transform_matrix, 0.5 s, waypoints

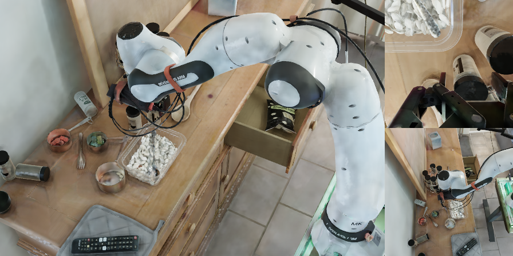R 650 -27 352, -2 -13 -99, 100 5 -3, 70. Camera 20 768 1462, 33 -55 -77, -85 -52 0
matrix: -0.055 0.998 -0.020 0.650 0.990 0.052 -0.129 -0.027 -0.128 -0.027 -0.991 0.352; gripper: 0.070

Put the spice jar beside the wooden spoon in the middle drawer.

matrix: -0.052 0.999 0.006 0.650 0.991 0.052 -0.126 -0.032 -0.126 -0.001 -0.992 0.349; gripper: 0.003
